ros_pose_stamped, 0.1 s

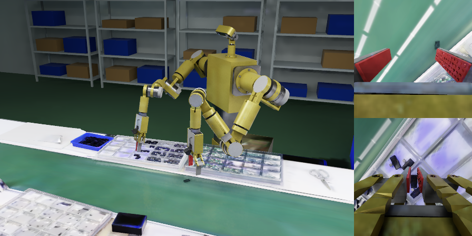R 571 -18 50, 20 13 -97, 16 -98 -10, 13. L 408 429 113, 0 -1 -100, -1 -100 1, 83. Camera 958 1672 870, -33 -88 -34, -94 35 0
right_pose: {position: {x: 0.5705, y: -0.0177, z: 0.0501}, orientation: {x: -0.990, y: -0.072, z: -0.105, w: 0.058}}
right_gripper: {position: 0.0131}
left_pose: {position: {x: 0.4078, y: 0.4294, z: 0.1125}, orientation: {x: 1.000, y: -0.004, z: 0.000, w: 0.005}}
left_gripper: {position: 0.0830}

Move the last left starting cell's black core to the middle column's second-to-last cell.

right_pose: {position: {x: 0.5702, y: -0.0174, z: 0.0454}, orientation: {x: -0.990, y: -0.072, z: -0.103, w: 0.057}}
right_gripper: {position: 0.0111}
left_pose: {position: {x: 0.4077, y: 0.4293, z: 0.1125}, orientation: {x: 1.000, y: -0.004, z: -0.001, w: 0.004}}
